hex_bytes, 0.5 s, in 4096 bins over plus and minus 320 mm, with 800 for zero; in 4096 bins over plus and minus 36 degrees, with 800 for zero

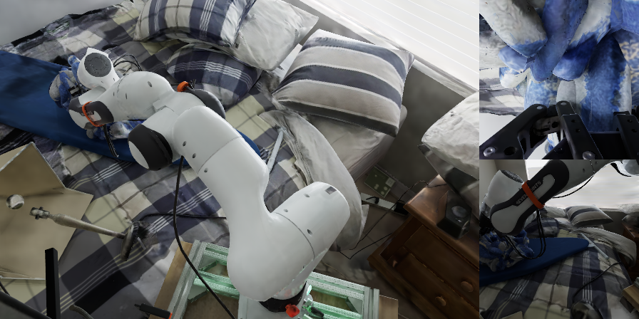R -555 847 937, -49 71 51, -73 -1 -68, 30. Camera 1067, -1 81 59, 100 1 0

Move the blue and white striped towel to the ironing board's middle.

7FE802800800800800FEB
